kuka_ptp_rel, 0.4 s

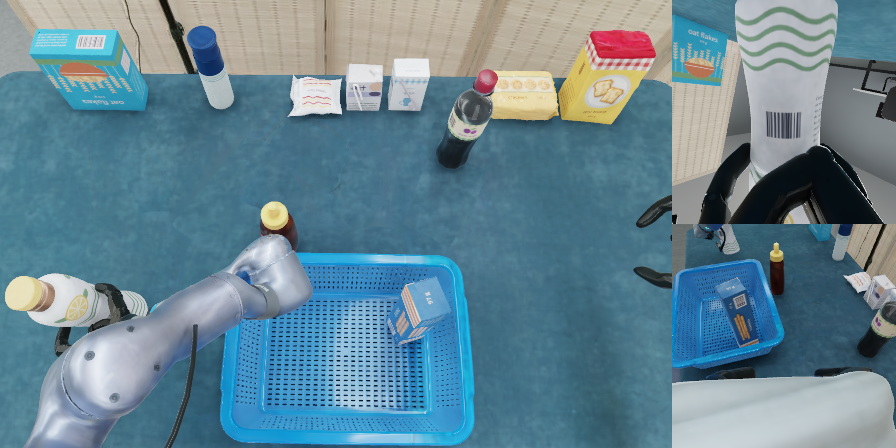R joints 6 -28 48 -111 -61 19 30, 410 -351 305, 19 76 -62, 97 -24 0, 52, tips -14 89 123, -27 132 142, -29 79 90, -40 82 72, -55 80 61. L joints -89 -107 -22 -35 -86 113 -46, 347 344 150, 65 75 -13, -75 62 -21, 58, tips 17 87 125, 34 135 140, 32 78 86, 43 81 68, 57 78 58. Camera 214 4 832, 37 0 -93, 4 -100 2

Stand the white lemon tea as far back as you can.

R: GRIP(57.2)
L: PTP_REL {A1 1.54, A2 -3.61, A3 14.30, A4 -8.40, A5 14.52, A6 -7.84, A7 3.21}
L: GRIP(12.9)
